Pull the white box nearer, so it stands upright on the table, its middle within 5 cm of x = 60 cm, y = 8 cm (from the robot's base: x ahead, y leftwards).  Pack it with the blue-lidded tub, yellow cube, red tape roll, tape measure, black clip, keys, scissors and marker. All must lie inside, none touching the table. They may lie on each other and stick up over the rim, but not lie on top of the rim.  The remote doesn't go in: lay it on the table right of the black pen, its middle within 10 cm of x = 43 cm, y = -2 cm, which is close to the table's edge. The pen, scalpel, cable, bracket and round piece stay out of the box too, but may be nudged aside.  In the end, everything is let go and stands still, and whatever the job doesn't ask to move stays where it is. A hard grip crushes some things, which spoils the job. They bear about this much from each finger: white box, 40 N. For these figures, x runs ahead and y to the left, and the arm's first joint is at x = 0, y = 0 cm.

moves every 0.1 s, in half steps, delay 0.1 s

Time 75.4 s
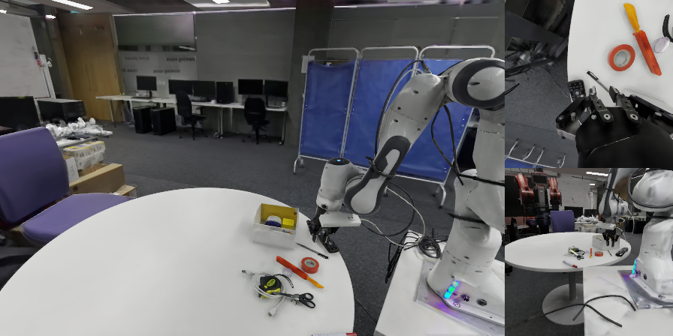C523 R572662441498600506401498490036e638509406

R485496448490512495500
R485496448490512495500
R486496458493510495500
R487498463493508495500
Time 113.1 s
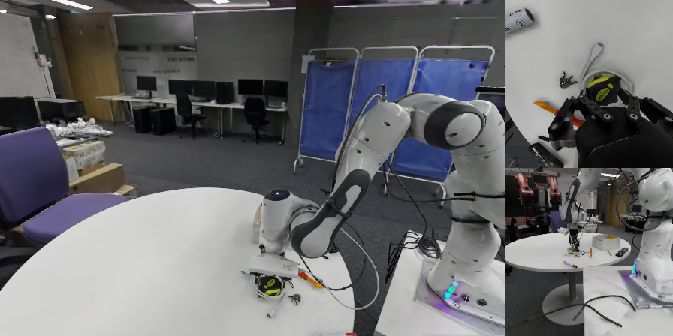C523 R521674399500600504402500518073e607531389

R512482522547498489490
R516470529539500489490
R520460536530500491490
R517436539512500495490
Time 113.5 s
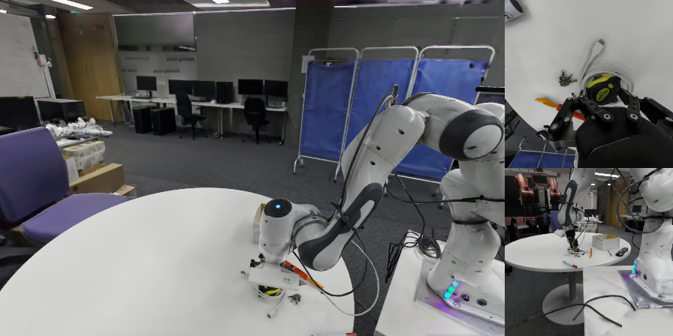C523 R522673400503597522402499517073e607531382

R515412537497500497490
R517388530486500499490
R520368522477498499490
R528390510479498498490
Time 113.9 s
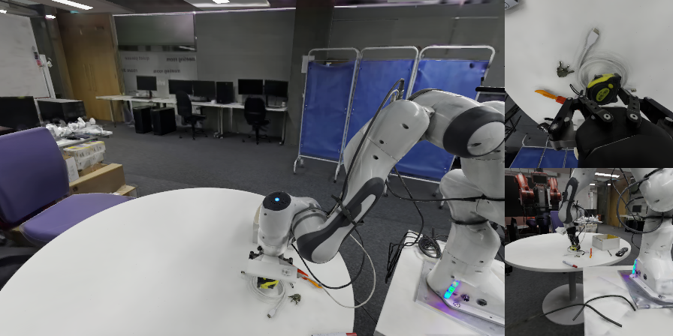C523 R520664404501598521402497519073e610528383

R535420500485496495490
R540450493490496495490
R539472489492494494490
R534478490495494494490
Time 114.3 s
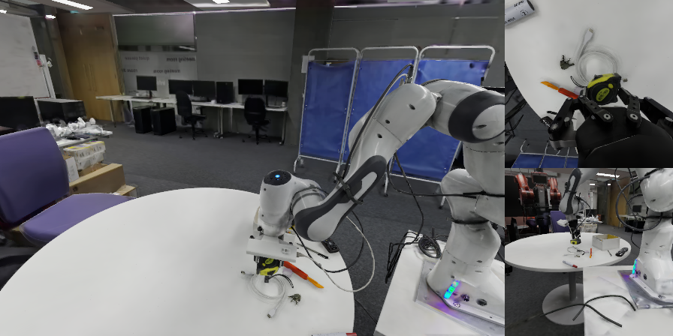C523 R520657405501599516402498520073e614523386

R530478494495494494490
R524474500496496496490
R517474501
R510480502
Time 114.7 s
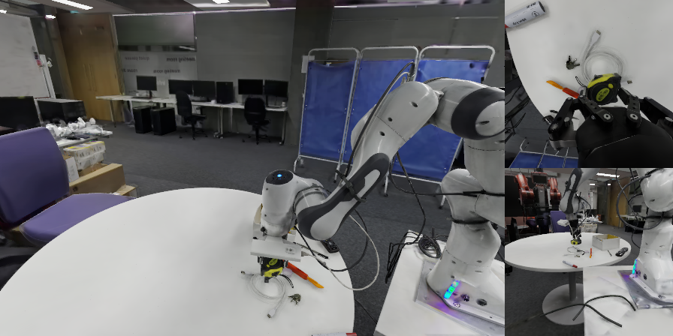C523 R523656405503599514402500518073e616522387

R504490499
hold
R499508499
R496510501
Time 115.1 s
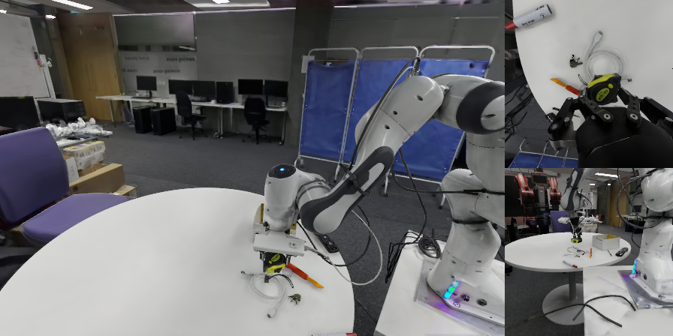C523 R525653404503599513401501517073e618520388

R494508503
R491506502
R491506502
R491506502
R491506502
R491504502
R490502501
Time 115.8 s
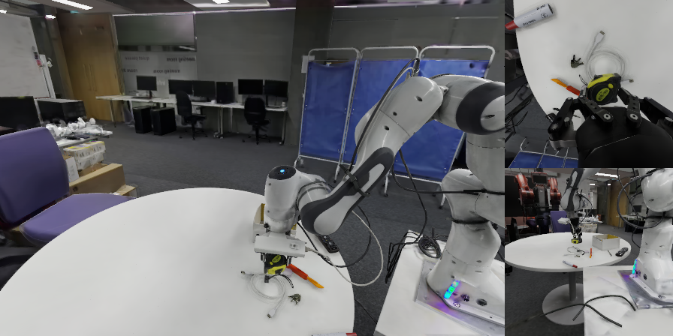C523 R525654404504599513401501517073e618520388

R490500501
R493500501
R496500501
hold
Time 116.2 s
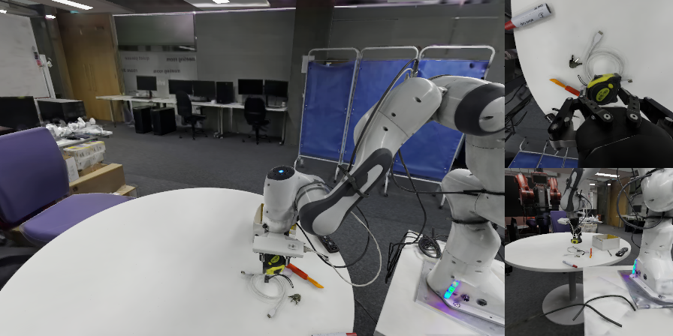C523 R524654404503599514401501517073e617520388

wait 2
R501476537498492504490
R501454572495482507490
R503444592494476508490
R509440598493474507490
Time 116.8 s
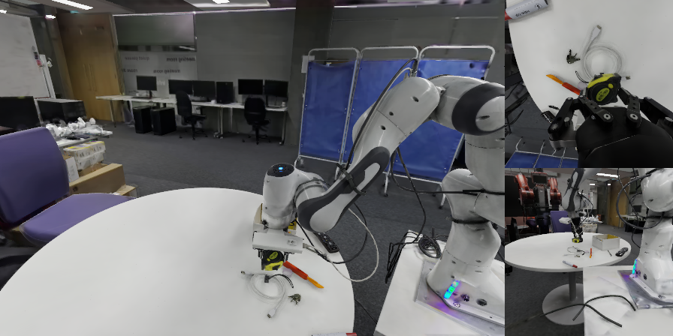C523 R523652412501599513401499512073e618520390

R516450591493472507490
R518462581490470507490
R519478574490468507490
R519486574491468508490
